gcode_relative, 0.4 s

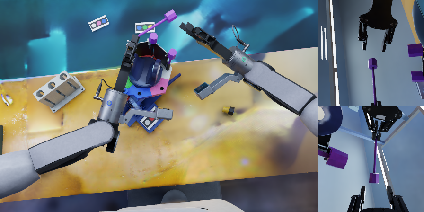R 502 -88 276, 45 76 46, -53 -19 83, 42. L 476 49 292, 88 -41 25, 33 14 -93, 5. Camera 151 -13 854, 25 3 -97, -9 -99 -6

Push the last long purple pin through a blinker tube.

T1 G91 G1 X10.6 Y13.9 Z6.9 A0.6 B0.0 C2.1 S42.8
T2 G91 G1 X-0.1 Y0.3 Z-0.5 A0.0 B0.0 C0.0 S0.0
